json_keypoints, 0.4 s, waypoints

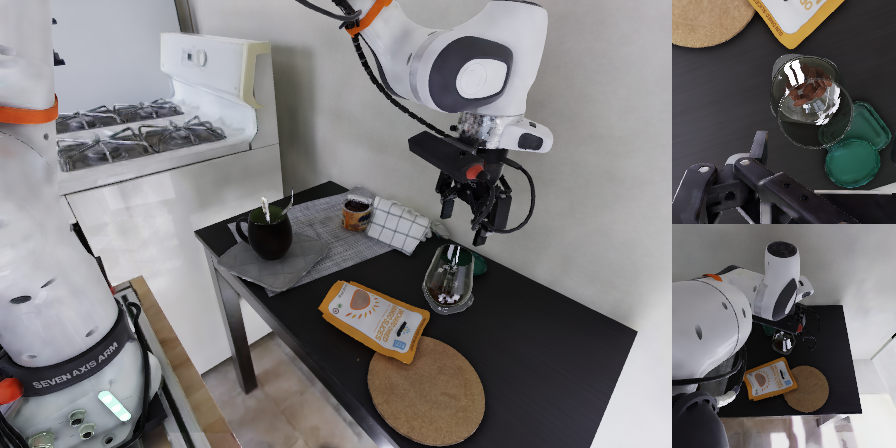R 571 -191 177, 0 0 -100, 35 94 0, 89. Camera 71 -422 511, 55 64 -54, 76 -65 1
{"arm": {"points": [571.1, -191.3, 296.9, 551.8, -242.2, 176.8, 589.9, -139.7, 177.0]}}

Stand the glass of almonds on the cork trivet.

{"arm": {"points": [571.1, -193.9, 219.4, 552.0, -245.0, 99.3, 590.2, -142.5, 99.5]}}
